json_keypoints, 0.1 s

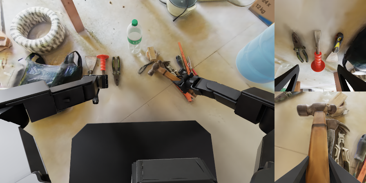R 424 -214 108, 46 52 -72, 75 -66 1, 33. L 417 217 147, 35 2 -94, 0 100 2, 71. Camera 156 42 951, 24 -4 -97, -4 -100 3
{"right": {"points": [368.4, -276.1, 194.0, 404.2, -196.6, 107.4, 443.9, -231.2, 108.0]}, "left": {"points": [374.9, 214.5, 259.6, 416.5, 262.1, 147.9, 416.6, 171.1, 146.3]}}

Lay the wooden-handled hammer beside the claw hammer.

{"right": {"points": [357.1, -260.6, 198.2, 397.3, -185.7, 112.9, 413.8, -197.1, 113.0]}, "left": {"points": [374.9, 214.4, 259.6, 416.5, 262.4, 147.9, 416.6, 170.6, 146.3]}}
